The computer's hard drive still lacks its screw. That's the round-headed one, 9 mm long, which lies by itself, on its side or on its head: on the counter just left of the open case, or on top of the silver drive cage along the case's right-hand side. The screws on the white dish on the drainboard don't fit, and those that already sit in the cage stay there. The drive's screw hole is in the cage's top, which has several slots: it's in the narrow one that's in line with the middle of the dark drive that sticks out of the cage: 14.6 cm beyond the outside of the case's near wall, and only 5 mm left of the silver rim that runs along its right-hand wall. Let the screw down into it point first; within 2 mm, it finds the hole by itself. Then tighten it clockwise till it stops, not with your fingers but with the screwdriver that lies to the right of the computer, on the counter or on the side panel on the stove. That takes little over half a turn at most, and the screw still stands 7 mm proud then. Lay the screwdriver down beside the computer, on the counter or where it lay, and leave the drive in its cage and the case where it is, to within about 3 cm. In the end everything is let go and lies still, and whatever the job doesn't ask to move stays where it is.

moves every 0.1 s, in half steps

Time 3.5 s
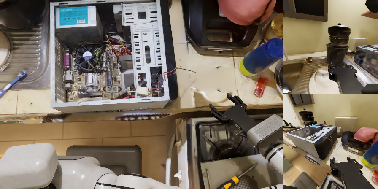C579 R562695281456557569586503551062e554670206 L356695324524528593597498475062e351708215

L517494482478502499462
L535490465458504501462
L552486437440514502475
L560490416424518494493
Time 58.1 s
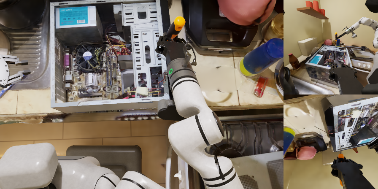C579 R519660320496561579402484508025e546617208 L423664300586544528531500405024e329668249

R488516486496514492490
R486514488498514492490
R488514488496514492490
R488516486496516492490
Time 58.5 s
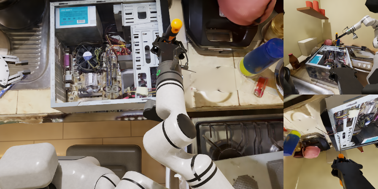C579 R518660320509560580403489520025e544613212 L423664300586544528531500405024e329668249

R488516486496514494490
R488518488496512496490
R490518488494512498490
R490518488494508498490
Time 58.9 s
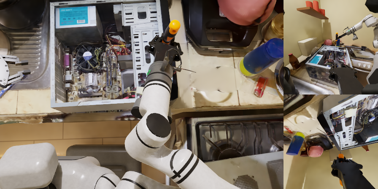C579 R517660319519558579405492529025e541609217 L423664300586544528531500405024e329668249

R490518488494504500490
R492518488494500500490
R492518488494500502490
R492518488494500504490
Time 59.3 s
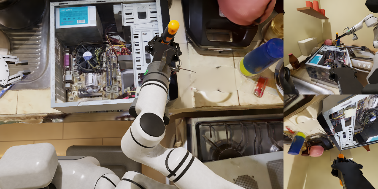C579 R517660319521558579405493530025e540608219 L423664300586544528531500405024e329668249

R494518488494500504490
R494518488494500504490
R492520488494500504490
R492520490494500504490
R492520490494500504490
R492520488494500502490
R494520488494500504490
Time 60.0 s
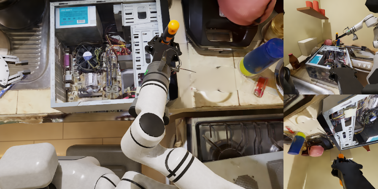C579 R517660319521558579405493530025e540608219 L423664300586544528531500405024e329668249

R494520488494500504490
R494520488494500504490
R494520488494500504490
R494520488494500504490
R492520488494504502490
R492520488492508502490
R492520488492512500490
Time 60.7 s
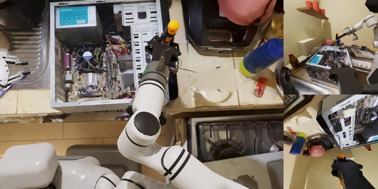C579 R517660319524558578406493534025e538607221 L423664300586544528531500405024e329668249

R492520486492518500490
R490518486492524498490
R490518486490528498490
R488520486490528496490
